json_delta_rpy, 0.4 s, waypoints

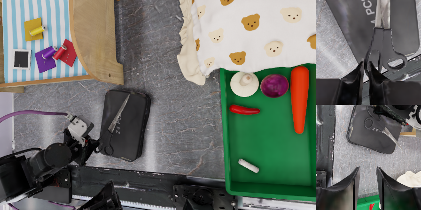R 94 -109 264, 23 61 -76, 90 17 41, 29. L 174 34 113, 34 -25 -91, -49 -87 5, 7. Camera 301 -349 675, -1 29 -96, 1 -96 -29

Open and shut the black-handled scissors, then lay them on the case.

{"right": {"position": {"x": -0.5, "y": 50.0, "z": 0.0}, "rotation": {"roll": -3.8, "pitch": -18.7, "yaw": 6.8}, "grip": 0.35}, "left": {"position": {"x": 10.0, "y": 0.1, "z": 50.0}, "rotation": {"roll": -10.5, "pitch": -4.2, "yaw": -21.5}, "grip": 0.00}}
